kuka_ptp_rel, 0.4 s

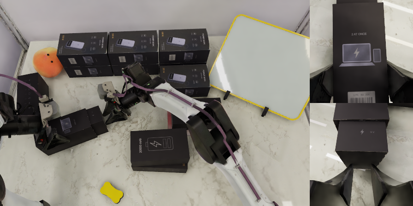R joints 40 148 120 -23 -64 -48, 348 178 51, -38 87 -33, 92 40 -1, 29. L joints 24 96 58 -56 53 94, 292 309 81, 29 -76 -59, -93 -37 2, 75. Camera -14 -11 850, 46 2 -89, 1 -100 -2

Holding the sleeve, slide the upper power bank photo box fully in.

R: PTP_REL {A1 0.07, A2 0.06, A3 0.06, A4 0.10, A5 0.05, A6 0.12}
R: GRIP(28.2)
L: PTP_REL {A1 0.01, A2 0.05, A3 -0.02, A4 0.04, A5 0.01, A6 0.03}
L: GRIP(73.2)
